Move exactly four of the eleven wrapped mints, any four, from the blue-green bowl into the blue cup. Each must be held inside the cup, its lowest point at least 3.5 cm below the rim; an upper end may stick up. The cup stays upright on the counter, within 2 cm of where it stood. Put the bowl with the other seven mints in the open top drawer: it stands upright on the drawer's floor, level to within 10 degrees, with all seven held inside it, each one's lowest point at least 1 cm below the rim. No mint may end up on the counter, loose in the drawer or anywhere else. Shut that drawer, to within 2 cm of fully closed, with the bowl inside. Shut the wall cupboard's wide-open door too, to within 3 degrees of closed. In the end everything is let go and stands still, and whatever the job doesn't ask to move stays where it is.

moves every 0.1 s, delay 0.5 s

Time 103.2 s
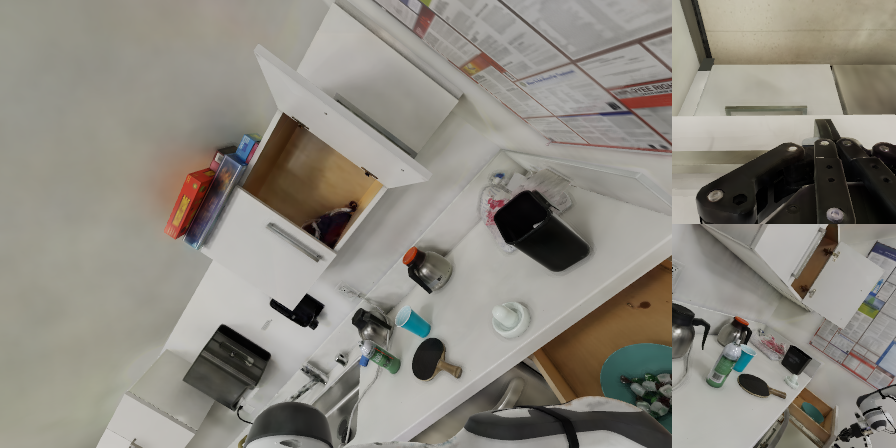C506 R485696323508591542403499523000e419540301

R520499555
R520499555
R520499555500503499500
R519499552500503498500
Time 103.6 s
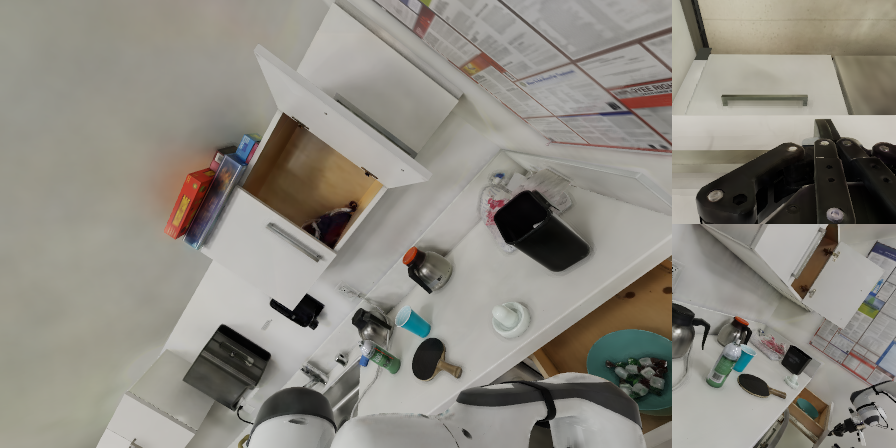C506 R488696334508591542402499522000e422541307

R520499553499503498500
R520499554500503498500
R520499552500503498500
R520499553500503498500
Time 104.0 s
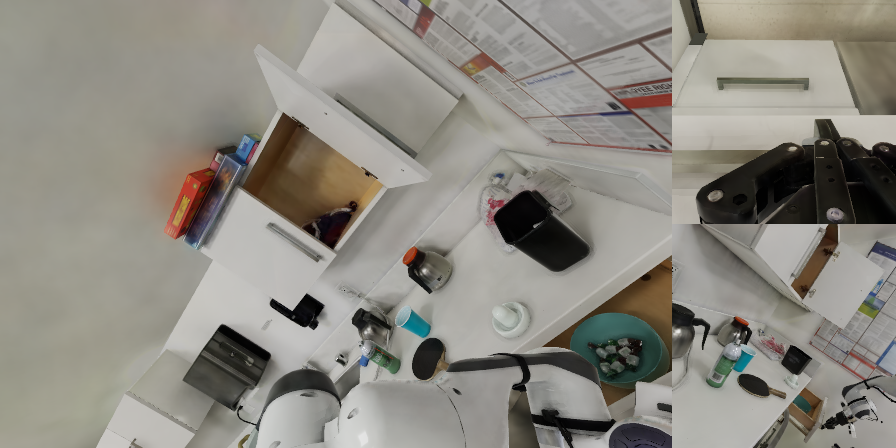C506 R491696347508591542402499521000e425542313

R520499554500503498500
R520499551500503498500
R520499552499502498500
R519499549499502498500
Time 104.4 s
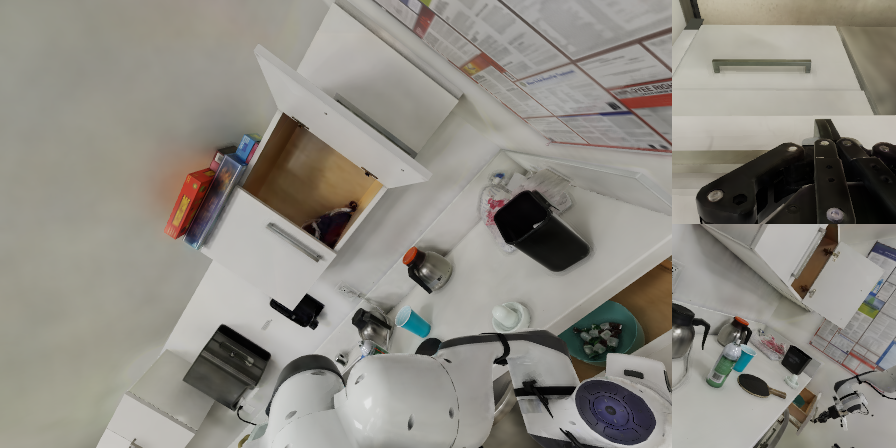C506 R495696362508591541402498522000e428544321

R518499545499503498500
R515499533500503498500
R514499527500503498500
R513499522500503498500
